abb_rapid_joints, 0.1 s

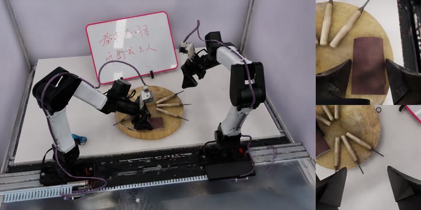R joints 2 75 60 -42 -41 -45, 299 -201 177, 38 67 -64, 87 -50 -1, 84. L joints -48 91 36 18 36 24, 183 -28 66, 0 -87 -49, -100 0 0, 66. Camera -739 62 1041, 72 -10 -69, -13 -99 0
T_ROB_R: MoveAbsJ [1.9,75.4,59.8,-41.6,-40.8,-45.2], vmax, fine, tool0;
T_ROB_R: g_MoveTo 84.3;
T_ROB_L: MoveAbsJ [-47.8,91.5,36.0,18.3,35.8,24.1], vmax, fine, tool0;
T_ROB_L: g_MoveTo 66.4;

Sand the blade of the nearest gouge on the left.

T_ROB_R: g_MoveTo 84.8;
T_ROB_L: MoveAbsJ [-48.0,90.8,36.2,17.8,36.0,24.2], vmax, fine, tool0;
T_ROB_L: g_MoveTo 65.5;
